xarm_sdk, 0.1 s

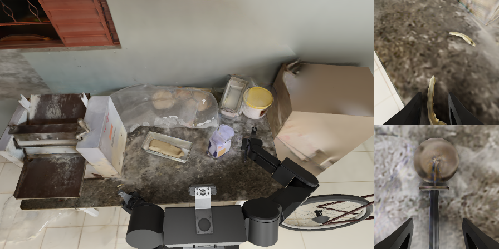R 474 -333 60, 36 -10 -93, -27 -96 0, 55. L 208 388 16, 42 59 -69, 82 -58 -1, 29. Camera -123 49 1227, 55 -1 -83, -4 -100 -1
right.set_servo_cartesian([474.1, -333.2, 60.4, -179.9, -22.2, -15.6])
right.set_gripper_position(469)
left.set_servo_cartesian([207.6, 388.2, 15.5, -179.5, -46.4, 54.3])
left.set_gripper_position(247)

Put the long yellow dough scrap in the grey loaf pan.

right.set_servo_cartesian([474.0, -333.2, 60.3, -179.9, -22.2, -15.6])
right.set_gripper_position(472)
left.set_servo_cartesian([207.7, 386.5, 7.7, -179.6, -46.1, 54.3])
left.set_gripper_position(251)
